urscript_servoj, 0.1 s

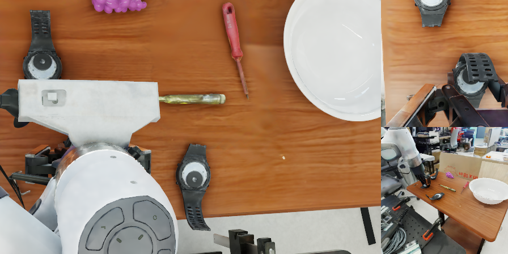R joints 85 45 -57 -135 87 154 137, 496 144 20, 26 1 -96, 2 -100 -1, 49. Camera 445 198 719, 11 -27 -96, -3 -96 27
servoj([1.4751, 0.7931, -0.9863, -2.3603, 1.5251, 2.6871, 2.3892])
rq_move(113)

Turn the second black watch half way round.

servoj([1.4705, 0.8056, -0.9786, -2.3536, 1.5240, 2.6857, 2.3945])
rq_move(231)
